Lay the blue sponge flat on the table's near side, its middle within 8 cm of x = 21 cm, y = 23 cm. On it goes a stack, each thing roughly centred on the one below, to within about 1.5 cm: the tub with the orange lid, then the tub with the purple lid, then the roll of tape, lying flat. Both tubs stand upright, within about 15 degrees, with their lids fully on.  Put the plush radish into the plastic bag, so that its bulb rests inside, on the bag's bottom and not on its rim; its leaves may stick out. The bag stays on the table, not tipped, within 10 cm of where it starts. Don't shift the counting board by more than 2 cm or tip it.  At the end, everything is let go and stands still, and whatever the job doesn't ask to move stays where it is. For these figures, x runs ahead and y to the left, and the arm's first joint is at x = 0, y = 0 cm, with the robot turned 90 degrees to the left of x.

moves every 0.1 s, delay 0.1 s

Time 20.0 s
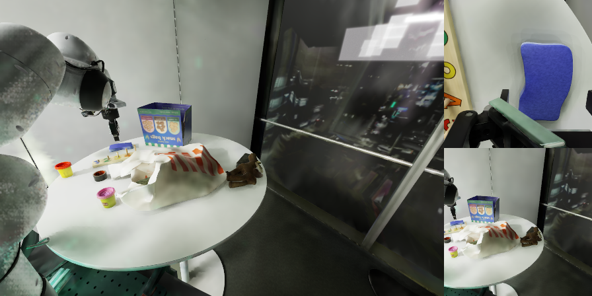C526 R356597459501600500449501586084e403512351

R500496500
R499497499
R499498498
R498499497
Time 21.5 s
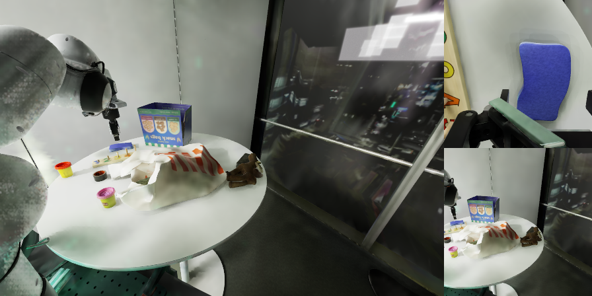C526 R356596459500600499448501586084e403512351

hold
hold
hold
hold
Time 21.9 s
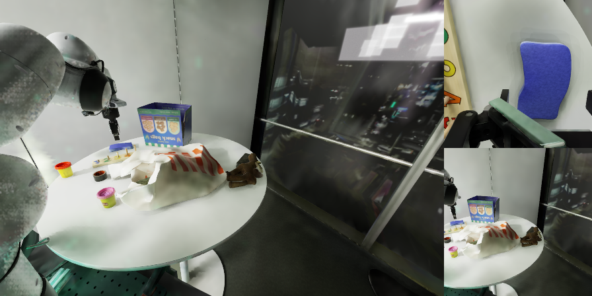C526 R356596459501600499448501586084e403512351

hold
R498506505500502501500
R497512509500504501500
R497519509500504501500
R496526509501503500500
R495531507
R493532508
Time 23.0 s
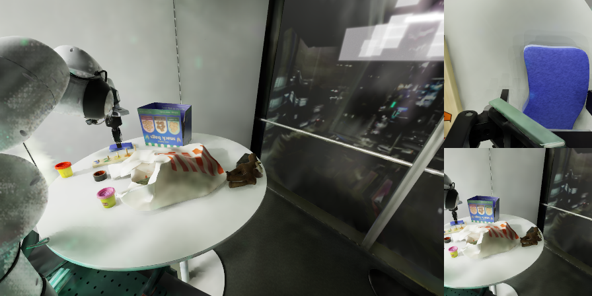C526 R357607458501600497449503586084e402518352

R493506511503502501500
R493504510503502501500
R494504510503502501500
R494504509502502500500
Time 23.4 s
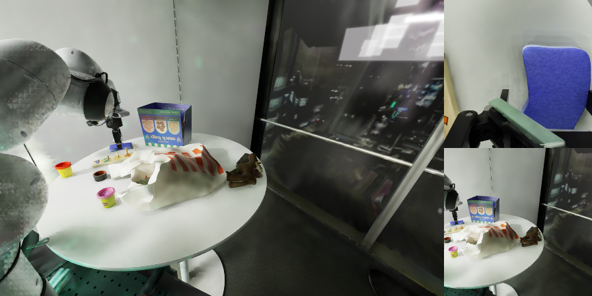C526 R357609459500600498449502586084e402519353

R495503509502502500500
R496501508502502500500
R499498507
R501495505
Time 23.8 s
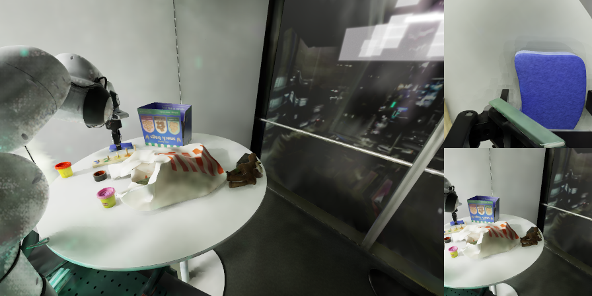C526 R355611460500600499450501587084e401522353

R503495503
R503496500
R503498497
R502500496
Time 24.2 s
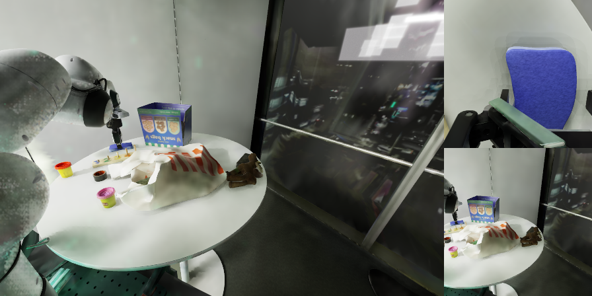C526 R355610462499600501451499587084e400523353

R502500497
R501500497
R501500498
hold
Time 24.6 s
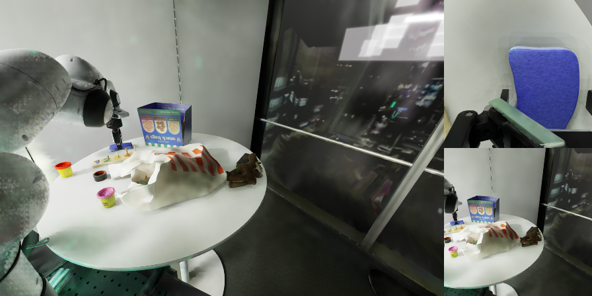C526 R356610461500600500451500587084e400523353

hold
R501500499500500500460
R501500499500500500460
R501500499500500500460
R501499499500500500460
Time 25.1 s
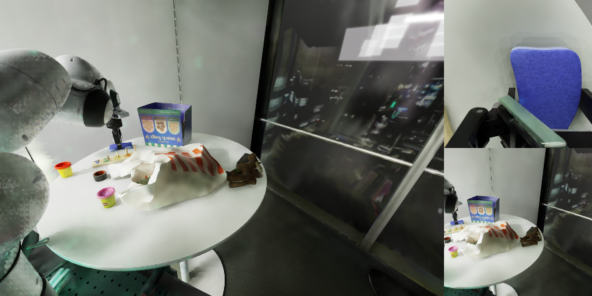C526 R356610461500600500451500587071e400523353

R501499499500500500460
R501499499500500500460
R501499499500500500460
R501499500500500500460
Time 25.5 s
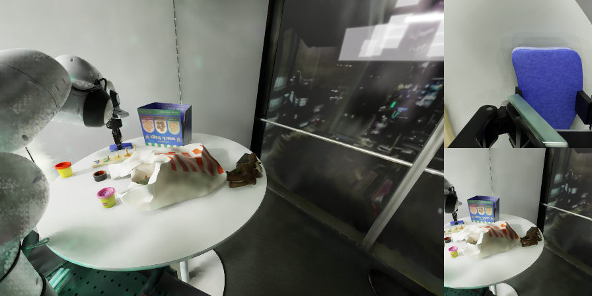C526 R356610461500600499451501587058e400523353

hold
hold
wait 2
R500489496
R501478491
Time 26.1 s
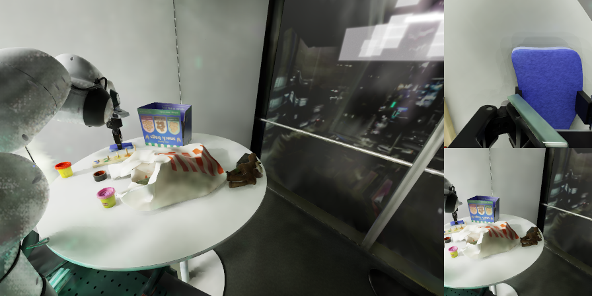C526 R356610461500600499451501587058e400523353

R504464476
R505466474501499500490
R509458457500498500490
R514456438499497500490
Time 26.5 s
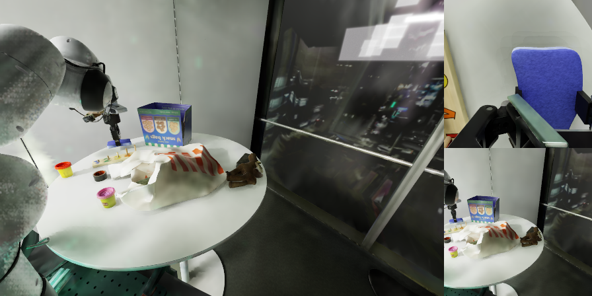C526 R357601457500600500451500587057e404509350

R518453422499497501490
R522455407498497500490
R525466390496497500490
R527485376494496499490
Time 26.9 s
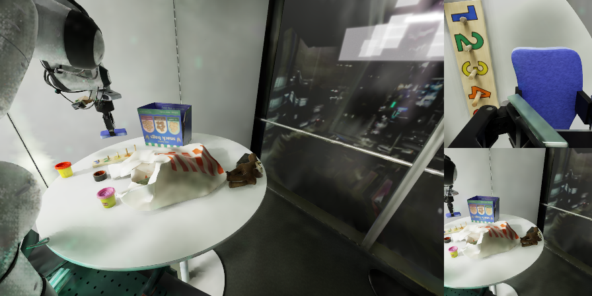C526 R359584449499600505449495586057e411488342

R528499369493495498490
R530507368493495498490
R531505374494495499490
R529496387498495500490
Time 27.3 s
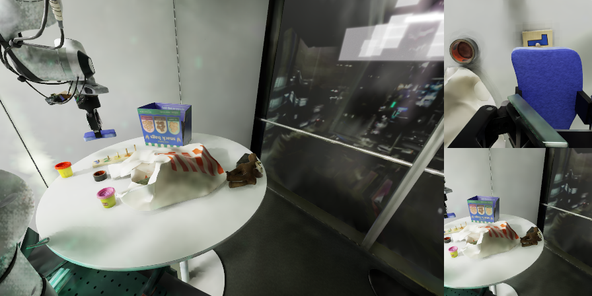C526 R365576414501600500446500584057e416464317

R527484400501495502490
R524483407504495502490
R523486410505495502490
R521498413505495502490
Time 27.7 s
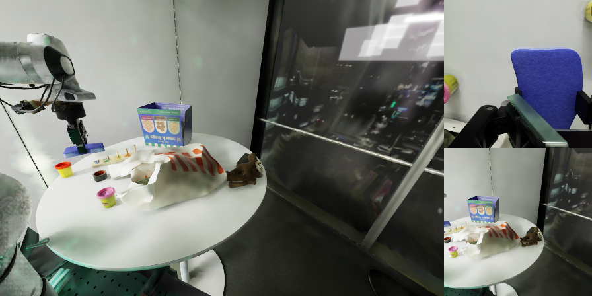C526 R373576386502600495444505583057e414454293

R517508416505494503490
R513524426506494503490
R510537435506494504490
R506547453505494504490
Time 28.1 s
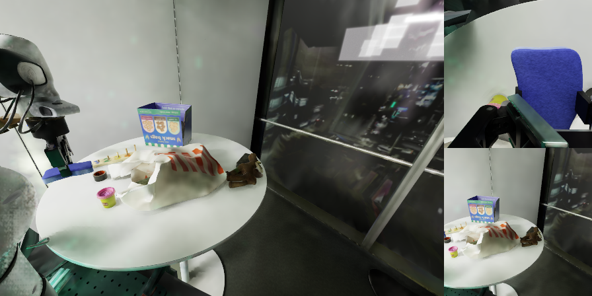C526 R381583355503600496442505581057e412453265

R501553468504494504490
R494550485503494504490
R486546496502495505490
R480536504500496505490
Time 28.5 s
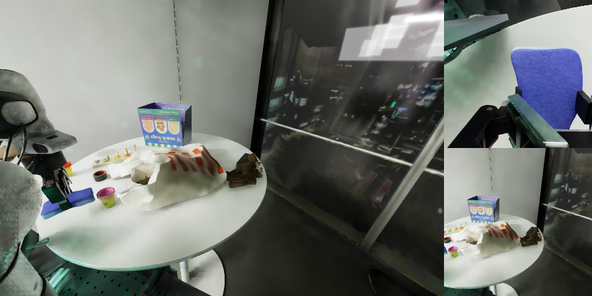C526 R388600341505600500439503579057e412453262

R478528509499497505490
R479516513499498505490
R479507515500498504490
R479501516501498504490
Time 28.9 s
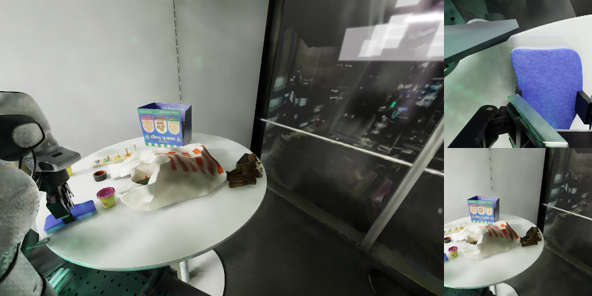C526 R388608339503600499438503578057e411452273

R479497517501498503490
R479495517502498503490
R480495517501499503490
R482496515501499503490
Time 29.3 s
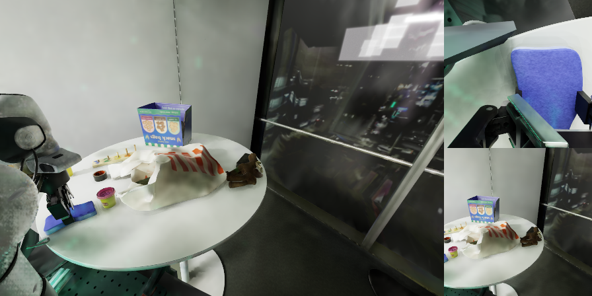C526 R386609340502600499437502578057e411452276

R488498510
R493500505
R498501501
hold
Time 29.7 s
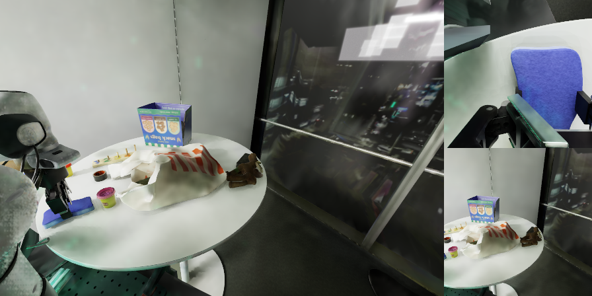C526 R382608343500600500437500577057e411453279

hold
R502499499
R502499500
R502499500
R502499500
R502499499
R502499499
R502499499
R502499499
R502499499
R502499499
hold
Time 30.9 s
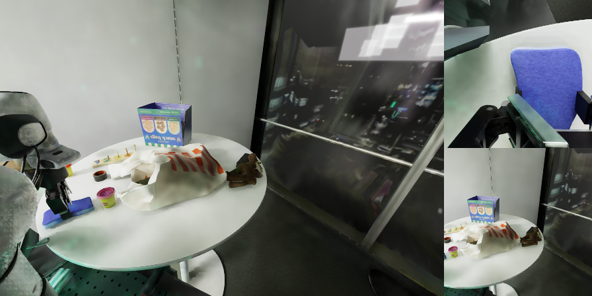C526 R382609343500600500437500577057e411453279

hold
hold
hold
hold
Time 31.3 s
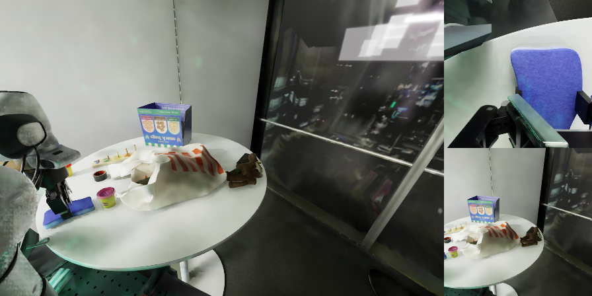C526 R383608343500600500437500577057e411453278

hold
R499500500500500500527
R499500500500500500527
R499500500500500500527
R499500500500500500520
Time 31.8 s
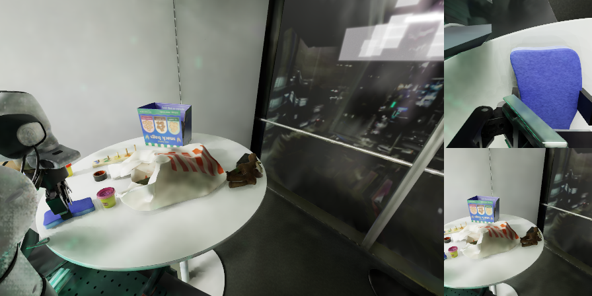C526 R383608343500600500437500577068e411453278

R499500500500500500511
hold
hold
hold
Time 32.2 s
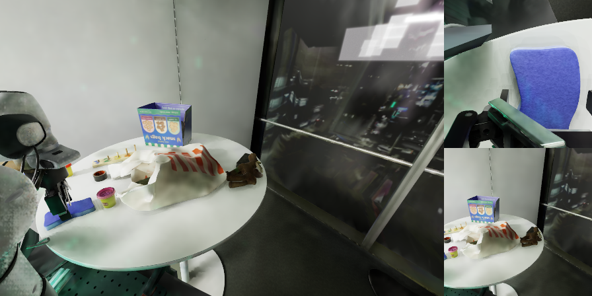C526 R383608343500600500437500577084e411453278

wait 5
R496489504
R493478507
R479465523
R467455536
R454455551498502501494
R446460559497502500494
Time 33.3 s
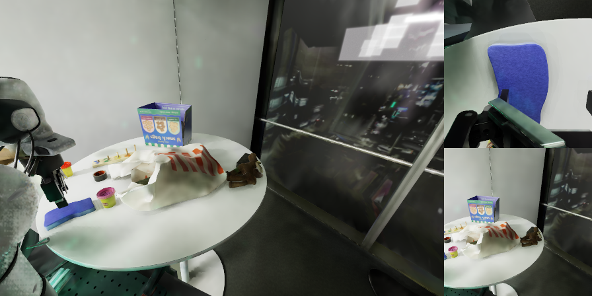C526 R376600350500600503435498576083e411452274

R443471564496503500492
R440481567495503500500
R438492569493503501500
R437499570493504502500
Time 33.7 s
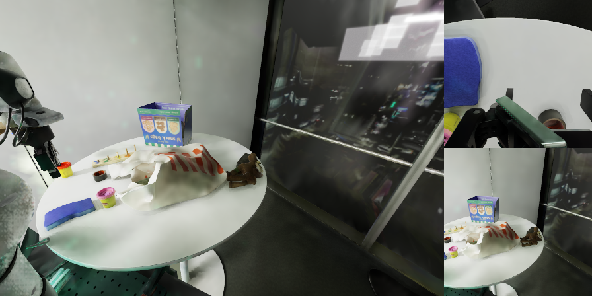C526 R360587368502600506434496575075e410453284

R443507565492504502500
R449513558493504502500
R462519543493504501500
R473522531494503500500
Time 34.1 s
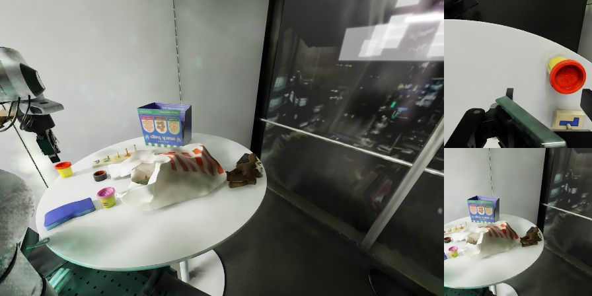C526 R344586386500600505435496576075e411459306

R485519518495503499500
R494513510496503498500
R499508506496502498500
R502505504497502498500
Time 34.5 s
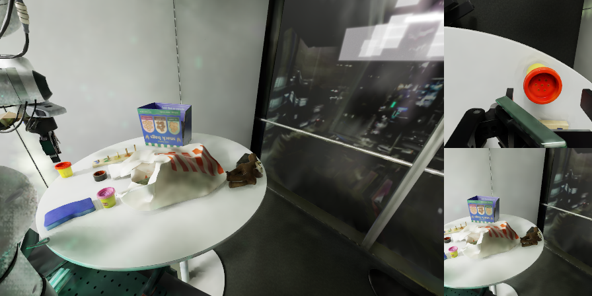C526 R338590391498600502435497576075e411464316

R503504503497502498500
R504505503497502498500
R503505502498502498500
R501505502
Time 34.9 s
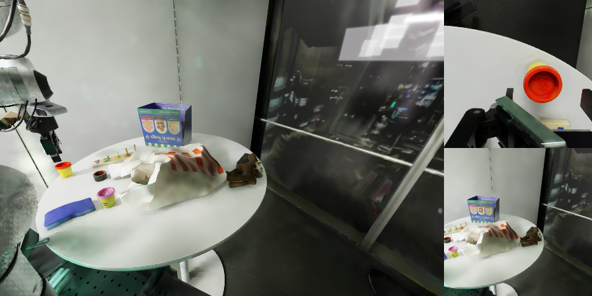C526 R339590391499600501436499577075e411464317

R500503501
hold
hold
hold
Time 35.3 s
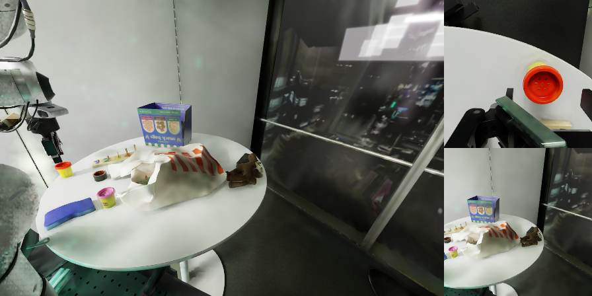C526 R339591392500600500437500578075e410465319

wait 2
R500506500
R500513500
R499521500
R499527500
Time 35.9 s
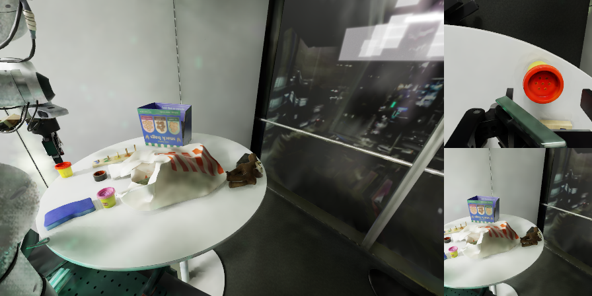C526 R339592392501600500437501577075e410466320

R497528500
R496526501
R495518502501500503500
R495511502501500503500
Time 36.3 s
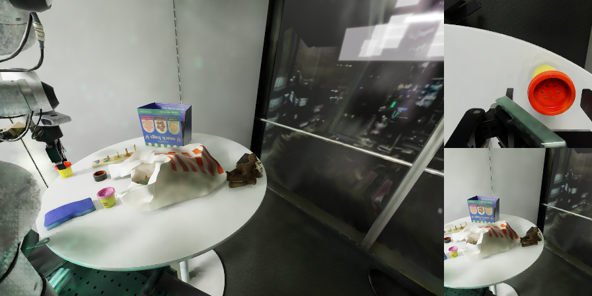C526 R340599391503600499437503577075e409468323

R495505502501500503500
R495502503502500503500
R495501503502500503500
R495501503502500503500
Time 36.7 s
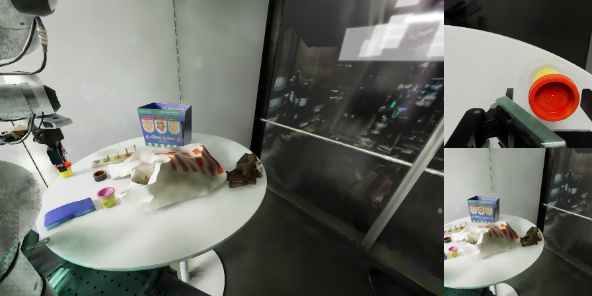C526 R340601391502600499437502577075e409469324

R497502501
R499502500
R500502498
R501502498
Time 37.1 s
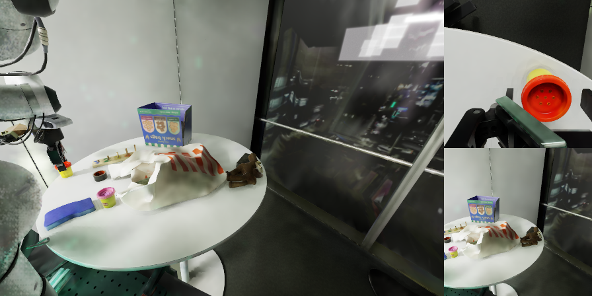C526 R339601392500600500437500578075e409470324

R501501498
R501500498
hold
hold
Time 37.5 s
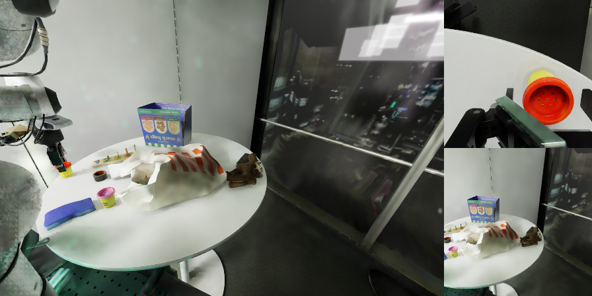C526 R339602392500600500437500577075e409470324

hold
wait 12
R500500500499500500460
R500500500499500500460
R500500500499500500460
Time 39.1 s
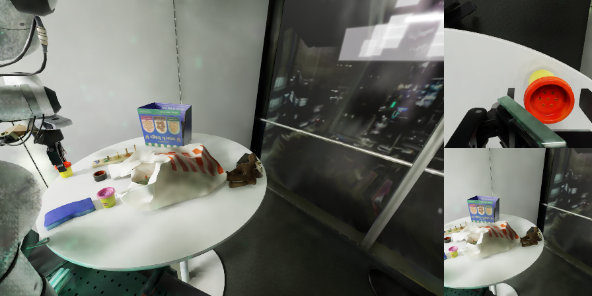C526 R339601392500600500437500577067e409469324

R500500500499500500460
R500500500499500500460
R500500500499500500460
R500500500499500500460
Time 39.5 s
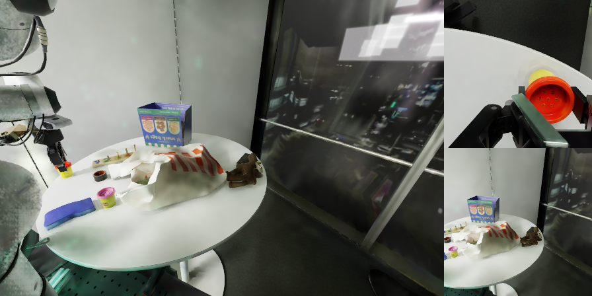C526 R339601392500600500437500577051e409469324

R500500500499500500460
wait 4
R503490498
R505479495
R518465481
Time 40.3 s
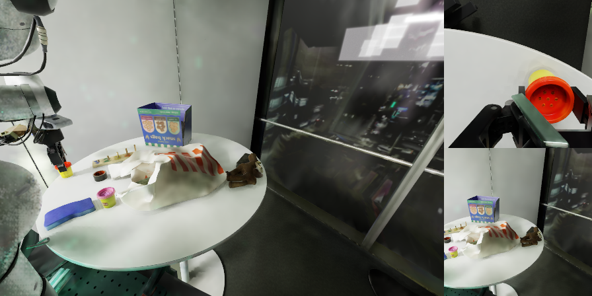C526 R339601391500600499437501578051e409468323

R530454468
R547454451
R560460438503498498490
R570471430504499497490
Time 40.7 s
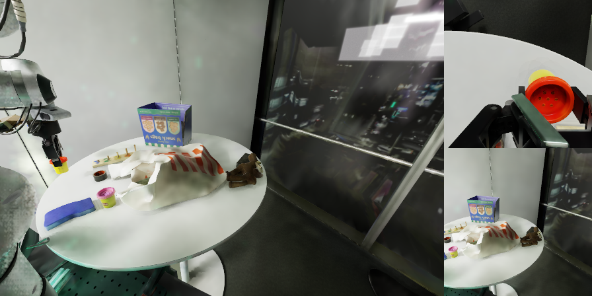C526 R343592386497600496438501578051e412463315

R575480428505499496490
R577489430506499496490
R578495434507499496490
R572503441508500497490
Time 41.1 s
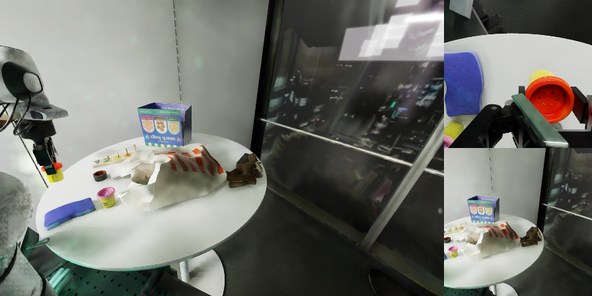C526 R361586363497600493437504577051e411453283

R565508448508500498490
R551515460508499498490
R540520472508499499490
R527520485507499499490
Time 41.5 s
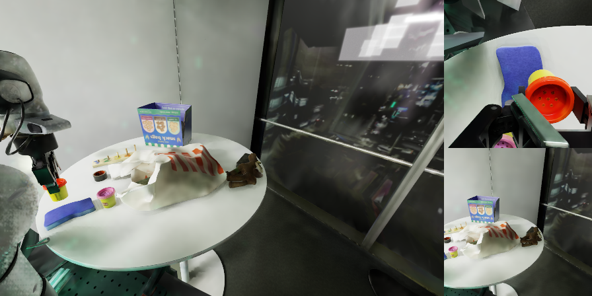C526 R378590346500600495437504578051e411453261

R517519494505499500490
R509512501504499501490
R504506504504499501490
R501503506504499501490
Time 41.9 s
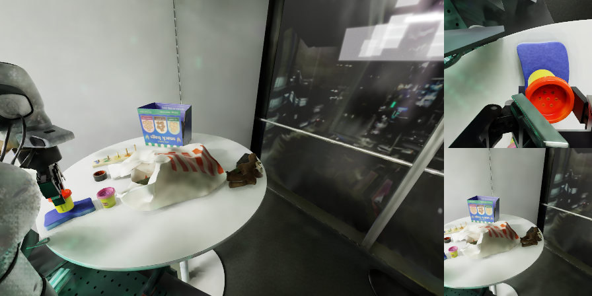C526 R383595342501600497437503578051e412454258

R501502506504499501490
R501502505503499501490
R501502505503499501490
R501502503
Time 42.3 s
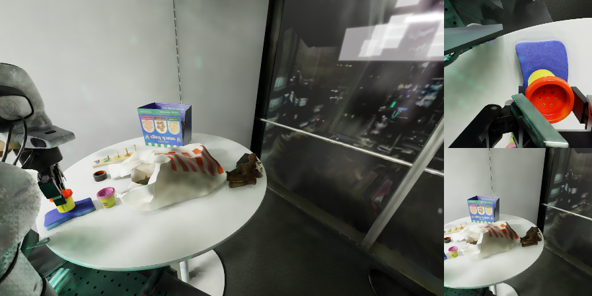C526 R383595342500600498437502578051e412454258

R500501502
hold
hold
hold
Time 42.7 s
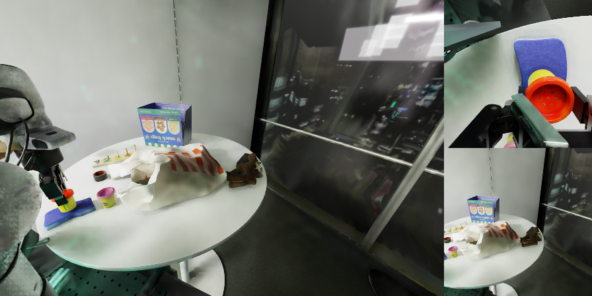C526 R384595343500600500436500577051e412454258

hold
R501505501
R501511502
R501510502
R501508501
